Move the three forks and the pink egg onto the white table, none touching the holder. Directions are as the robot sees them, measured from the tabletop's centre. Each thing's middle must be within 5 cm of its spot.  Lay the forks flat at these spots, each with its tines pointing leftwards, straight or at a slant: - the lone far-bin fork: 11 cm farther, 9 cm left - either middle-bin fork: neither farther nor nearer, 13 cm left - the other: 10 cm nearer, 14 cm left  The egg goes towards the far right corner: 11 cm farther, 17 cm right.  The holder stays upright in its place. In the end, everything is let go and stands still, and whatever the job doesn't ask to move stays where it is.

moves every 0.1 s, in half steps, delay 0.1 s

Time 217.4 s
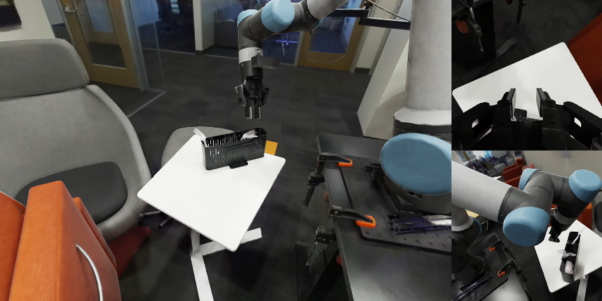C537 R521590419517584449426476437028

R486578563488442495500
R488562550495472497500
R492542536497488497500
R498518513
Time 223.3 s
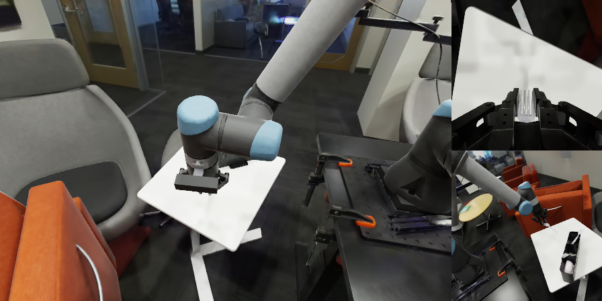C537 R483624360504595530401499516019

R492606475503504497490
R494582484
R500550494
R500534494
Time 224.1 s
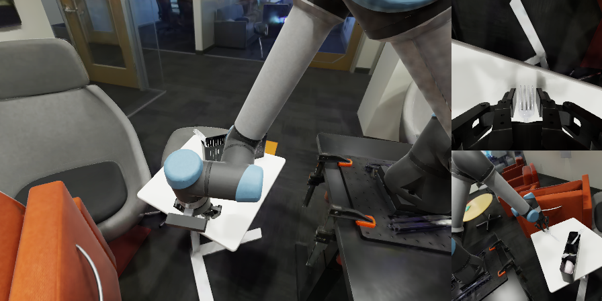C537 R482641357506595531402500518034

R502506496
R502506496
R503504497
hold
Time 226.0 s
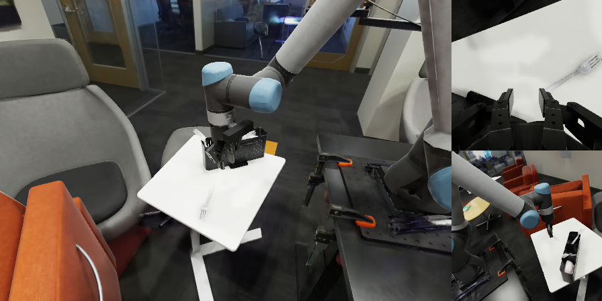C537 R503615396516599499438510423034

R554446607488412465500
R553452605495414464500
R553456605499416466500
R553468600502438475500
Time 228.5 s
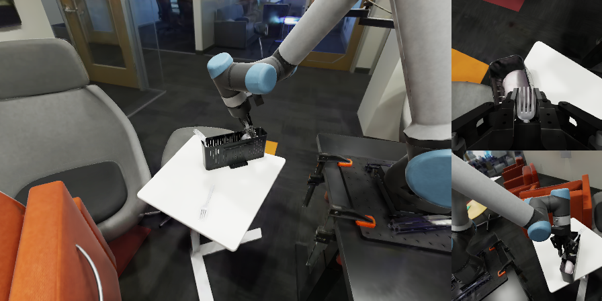C537 R524613431541589519514515402020

R500502500500500500480
R500502500500500500480
R503488500
R506474500
R514436498
R521408497
R524386497
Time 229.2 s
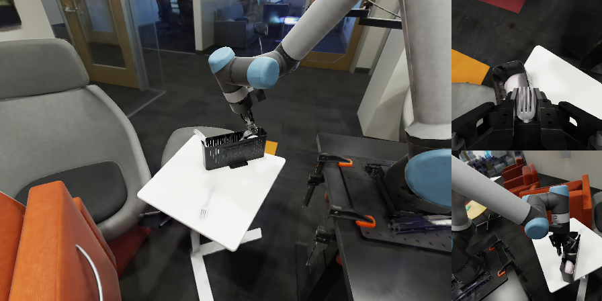C537 R526606431541589519514515402020

R521386500
R513414499
R506440500
R501474502
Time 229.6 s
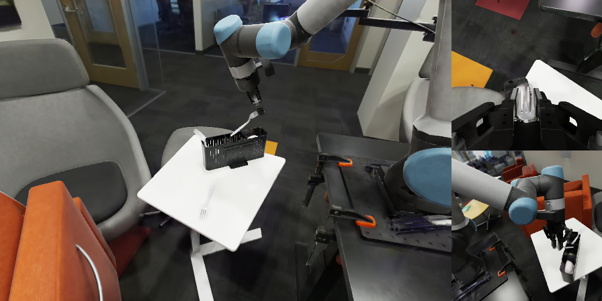C537 R529588430541589519514515402020

R500484503
R498496501
R498496501
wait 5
R497498487
R492498475500502500490
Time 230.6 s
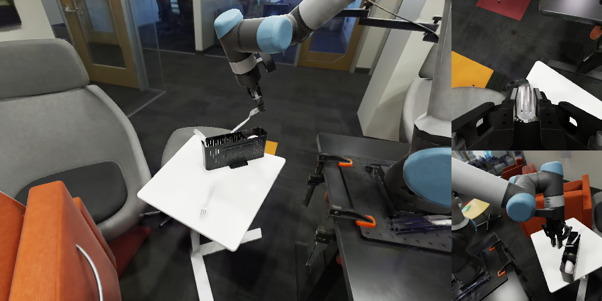C537 R529586430541589519513515402020

R483502441498516504490
R476508418496526511490
R466518386497554524490
R462526371499572533490
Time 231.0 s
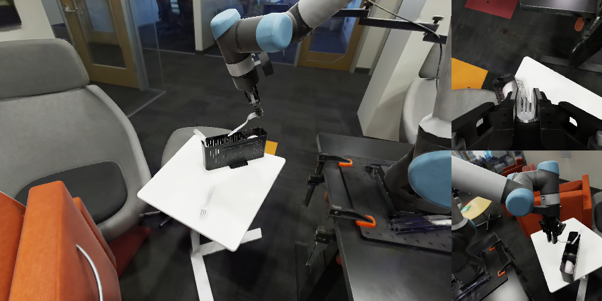C537 R526586420539591514501514401020

R459536363503588537490
R461544364506588537490
R463554370512588538490
R463560373515588535490
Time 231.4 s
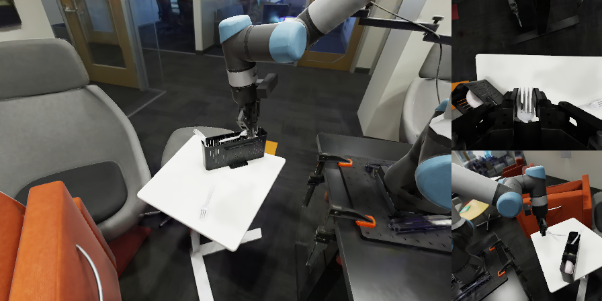C537 R518594394518598500443510419020

R463566379522588531490
R464572380525588529490
R468582385531588523490
R470590390531588520490
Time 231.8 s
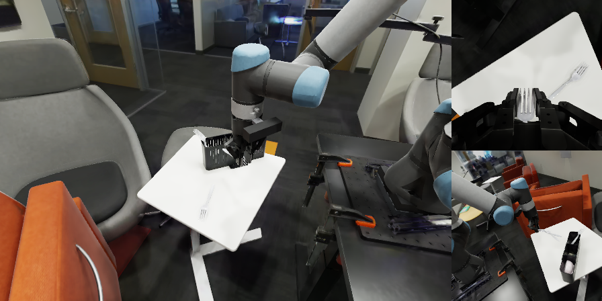C537 R511606373501599511407505463020

R474600401533586513490
R478608405532582509490
R483614420524556503490
R485616431514532501490
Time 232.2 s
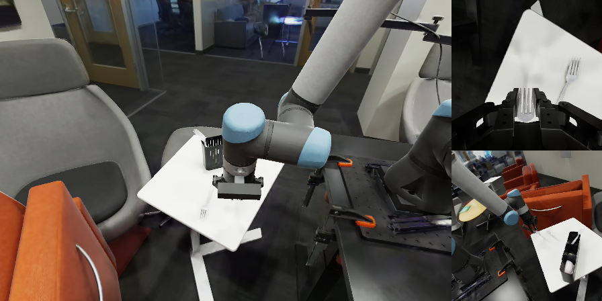C537 R506624356504595529401500514020

R491598457504510499490
R495578473
R499550490
R502538493
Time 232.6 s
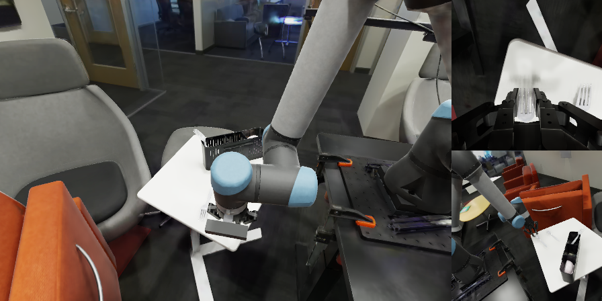C537 R505638350506595531402500518020

R502518496500500500515
R502510496500500500515
R502502496500500500515
R503504497500500500507
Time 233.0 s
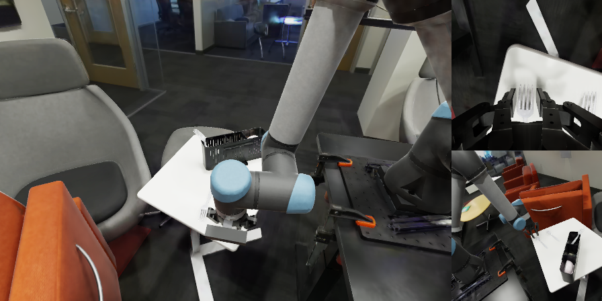C537 R505641350506595531402500519034

R503504497
hold
hold
hold
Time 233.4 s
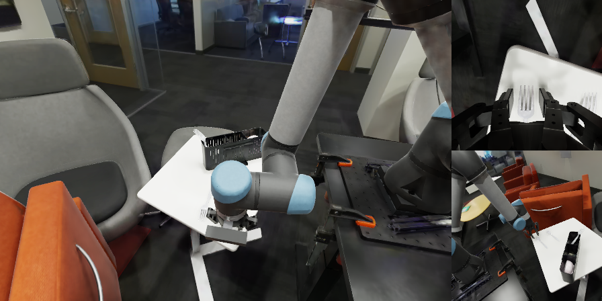C537 R505641350506595531402500519034

hold
R498490510
R495478518
R484454546496508501500
R477438568493516501500
R470430587481546506500
R469432592472568511500
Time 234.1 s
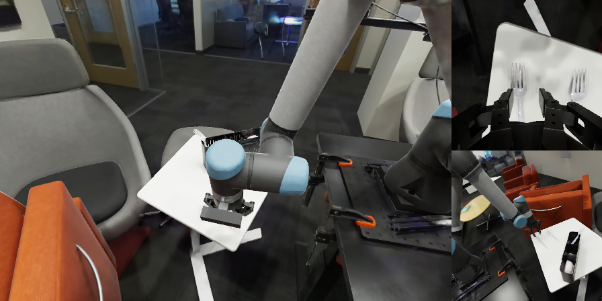C537 R502632360509596526404501528034

R464434595467590521500
R464436598469592525500
R461438601473594529500
R461438604475594532500
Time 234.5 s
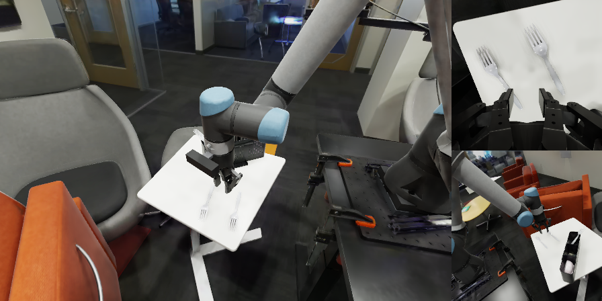C537 R496622377503600502435500576034

R459440605482596537500
R459442608486596539500
R460446609493594541500
R459446611496594541500
